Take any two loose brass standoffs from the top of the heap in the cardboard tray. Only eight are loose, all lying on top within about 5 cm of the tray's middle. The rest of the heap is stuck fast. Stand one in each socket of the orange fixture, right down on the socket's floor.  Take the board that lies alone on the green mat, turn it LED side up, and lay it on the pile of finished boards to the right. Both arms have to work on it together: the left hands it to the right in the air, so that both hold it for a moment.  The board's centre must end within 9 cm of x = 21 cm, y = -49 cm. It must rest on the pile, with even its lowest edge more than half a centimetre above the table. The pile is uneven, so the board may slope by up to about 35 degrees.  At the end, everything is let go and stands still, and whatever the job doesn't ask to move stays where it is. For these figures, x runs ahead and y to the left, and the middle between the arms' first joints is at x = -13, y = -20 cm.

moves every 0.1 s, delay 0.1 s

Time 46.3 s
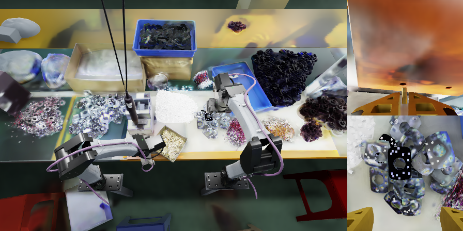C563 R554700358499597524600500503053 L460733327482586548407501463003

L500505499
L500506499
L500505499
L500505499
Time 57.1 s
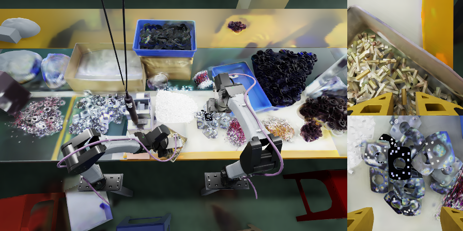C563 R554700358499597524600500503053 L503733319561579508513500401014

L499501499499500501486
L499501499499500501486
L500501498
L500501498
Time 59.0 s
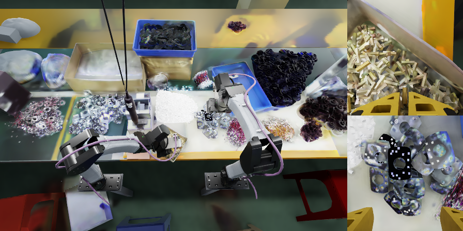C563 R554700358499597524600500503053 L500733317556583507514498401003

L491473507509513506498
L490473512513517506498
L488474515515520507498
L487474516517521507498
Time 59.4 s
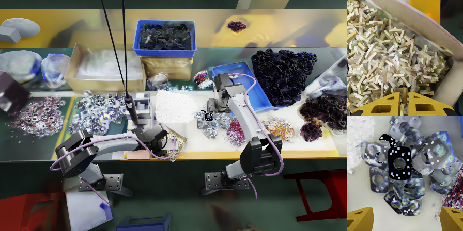C563 R554700358499597524600500503053 L492732316543590501501501400003

L487474517518522508498
L487474518518522507498
L487475519518522508498
L487476520518522508498
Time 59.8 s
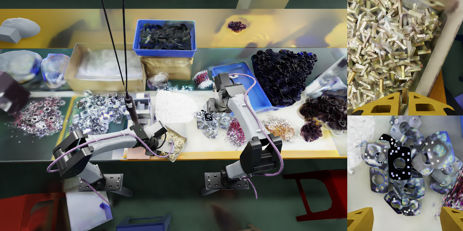C563 R554700358499597524600500503053 L483729316527596502477509403003

L487476520518522508498
L486476520518522508498
L487476521518522508498
L485480520517522509498
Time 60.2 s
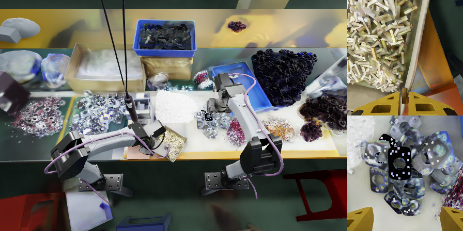C563 R554700358499597524600500503053 L475727318513599508457513411003

L483484519517522510498
L485486520517522509498
L485488520517522509498
L484492518517522510498
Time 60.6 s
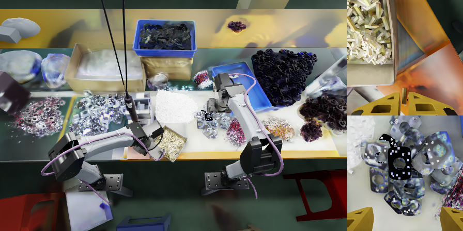C563 R554700358499597524600500503053 L468726319502599514440513421003

L482494517517522511498
L482495517517522511498
L484493518517522511498
L485493518517523511498
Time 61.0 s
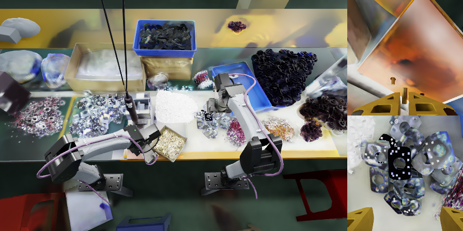C563 R554700358499597524600500503053 L458728321489597524425508434003

L487493518517523511498
L488494518517523510498
L494494519516521508498
L502493520515517503498
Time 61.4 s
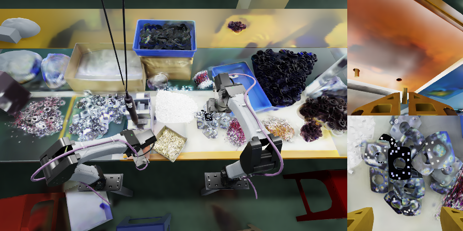C563 R554700358499597524600500503053 L447730321477591534412495452003

L509495520514513499498
L513496519513510497498
L515498518511508495498
L517497517511507494498
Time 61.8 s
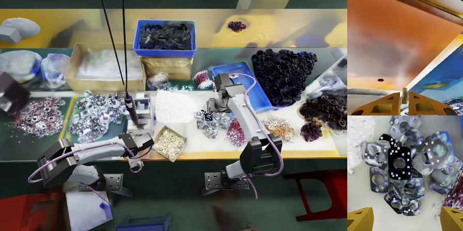C563 R554700358499597524600500503053 L445732322475588539409492459003

L518499516510506494498
L518500516509505493498
L519500515508504493498
L519499514508503493498
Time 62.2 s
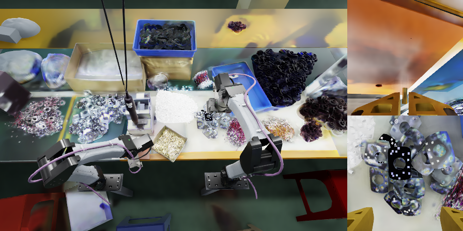C563 R554700358499597524600500503053 L445733322476588541408493461003

L518497514508503493498
L517497514507503494498
L517497513507503494498
L517496513507503494498
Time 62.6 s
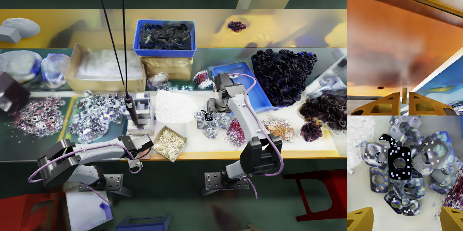C563 R554700358499597524600500503053 L445733323477588542408494462003

L517496513507502494498
L515496511506502494498
L513497509505502495498
L510498507503501496498
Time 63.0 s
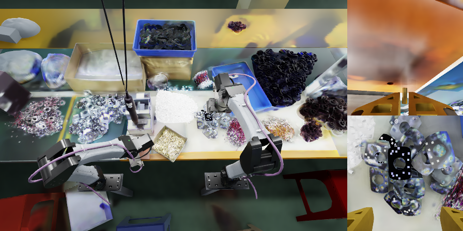C563 R554700358499597524600500503053 L448733325480586546407498463003

L507498504502500497498
L504499502
L502499501
hold
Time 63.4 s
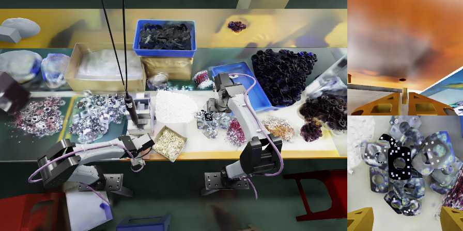C563 R554700358499597524600500503053 L449733326482586548407500463003

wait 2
L502500498
L502501496
L502501496
L501501498
L499501499
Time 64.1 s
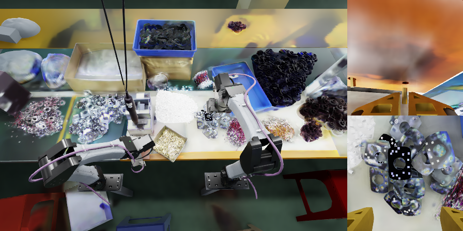C563 R554700358499597524600500503053 L450733325482586548407500464003

L499502500
L499502500
L499502500
L499502500
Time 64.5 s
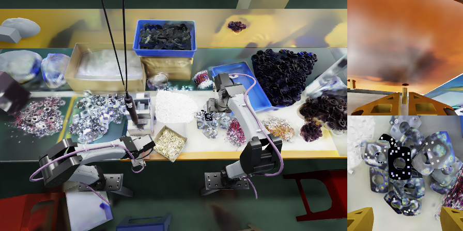C563 R554700358499597524600500503053 L450733325482586548407500464003

L499502499
L498503499
L498503499
L498503499
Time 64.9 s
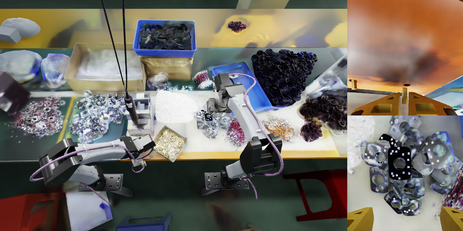C563 R554700358499597524600500503053 L450733325482586548407501463003

L497504499
L497504498
L497504498
L497504499
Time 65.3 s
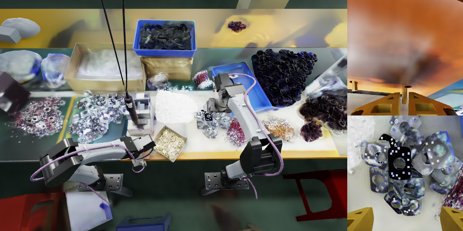C563 R554700358499597524600500503053 L450734325482586548407501463003

L498504499
L498504499
L498504498
L498504498
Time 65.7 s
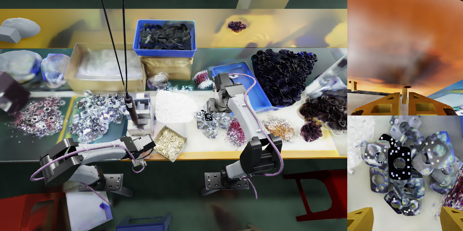C563 R554700358499597524600500503053 L450734325482586548407501463002

L498504498
L498504498
L498504498
L497504498
L497504498
L497502498
L497500498
L497496498
L498492499
L497486500
L497480501
L498482501
L500486501
L500492501
L499496501
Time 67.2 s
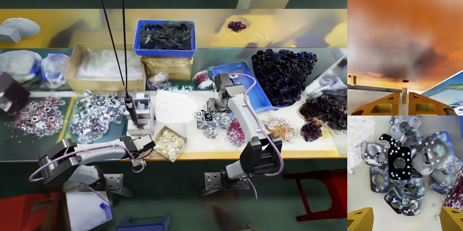C563 R554700358499597524600500503053 L449733325481586548407501463002

L499499501
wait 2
L500498501
L500498502
L500498501
hold
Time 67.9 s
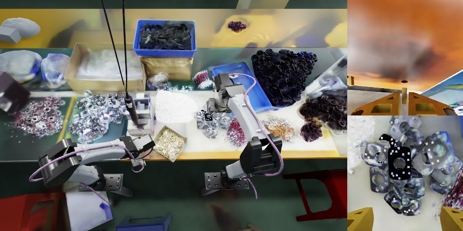C563 R554700358499597524600500503053 L449733326481586548407500463002

L502498500
L502498500
L502498500
L502498500
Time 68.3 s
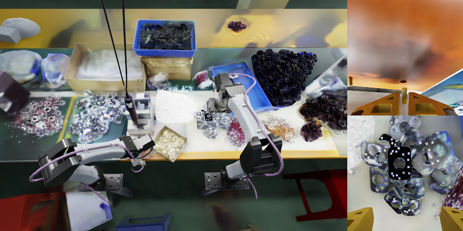C563 R554700358499597524600500503053 L449733325481586547407500464002

L502498500
L501498500
L501498501
L501498501
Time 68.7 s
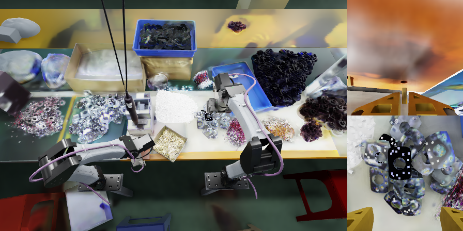C563 R554700358499597524600500503053 L449732325482586547407500464002

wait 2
L500500500
L500501499
L500502499
L500503499
L500503499
L500503499
L500504499
L500504499
L500505499
L499505498
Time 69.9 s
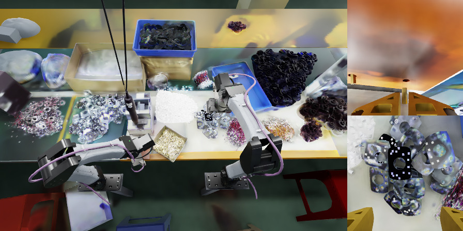C563 R554700358499597524600500503053 L450732326483586548407502464002

L498506498
L497506498
L497506498
L497506497
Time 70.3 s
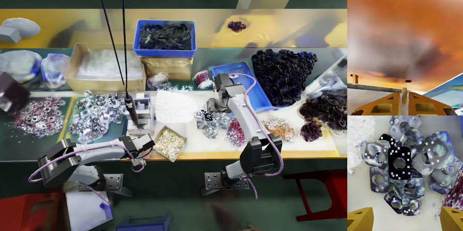C563 R554700358499597524600500503053 L450733326483586548407502464002

L497507497
L497507498
L498506499
L499505499
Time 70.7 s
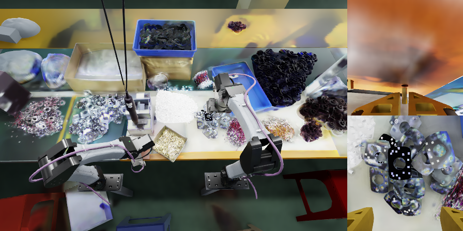C563 R554700358499597524600500503053 L449734326483586548407502464002

L499504499
L498504499
L498504499
L498504499
L498504499
L498504499
L498504499
L498504499
L498502499
L498500499
L498496499
L498492499
L498486500
L498480501
L498483501
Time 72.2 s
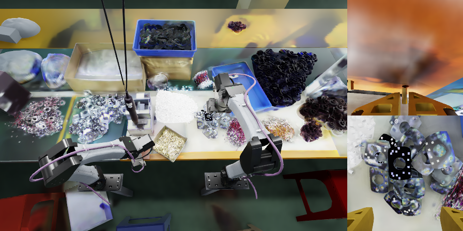C563 R554700358499597524600500503053 L449733326482586548407501463002

L500486502
L499493501
L499497501
L499500501
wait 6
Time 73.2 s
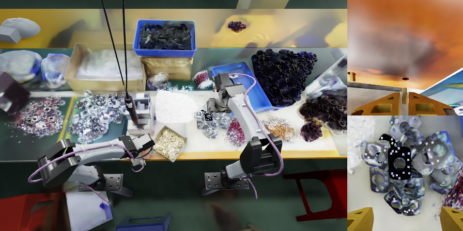C563 R554700358499597524600500503053 L449732326482586548407501463002

hold
hold
hold
L499501498
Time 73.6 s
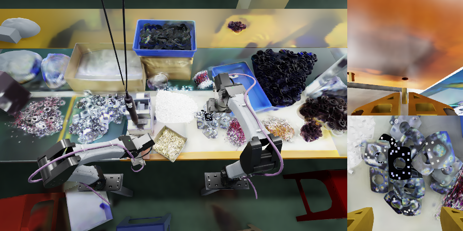C563 R554700358499597524600500503053 L449732326482586548407501463002

L498501496
L498502496
L499502496
L500501497
L501501498
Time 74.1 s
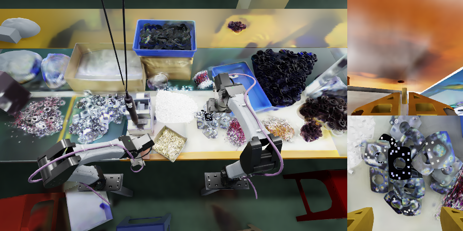C563 R554700358499597524600500503053 L448733325481586547407500463002

L500502498
L501502498
L501502499
L502501499
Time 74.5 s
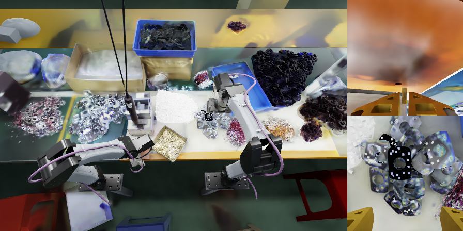C563 R554700358499597524600500503053 L448733325481586547407500463002

L502502499
L501502499
L501503499
L501503499
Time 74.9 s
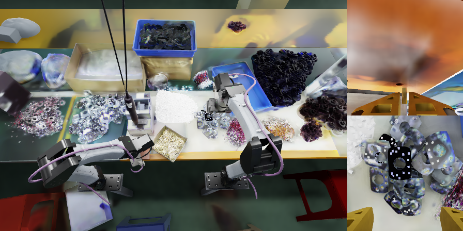C563 R554700358499597524600500503053 L448733325481586547407500463002

L501503499
L501503499
L501503499
L501503499
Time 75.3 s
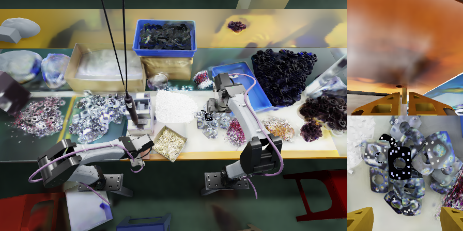C563 R554700358499597524600500503053 L448734325482586547407500463002

L501504499
L501504499
L500504498
L500504498
L500504498
L500504498
L500504498
L500504498
L500504498
L500504498
L500502498
L500500498
L500496498
L501492499
L501486500
L502481502
L502483502
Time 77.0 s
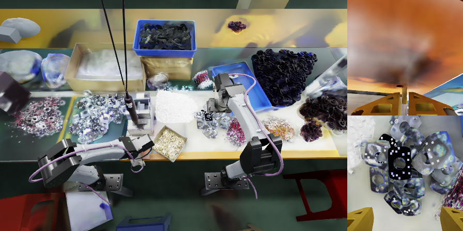C563 R554700358499597524600500503053 L448733325481586547407500463002

L503486502
L501493501
L501496501
L501499501
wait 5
L500500499
L500502497
L500502497
L500502497
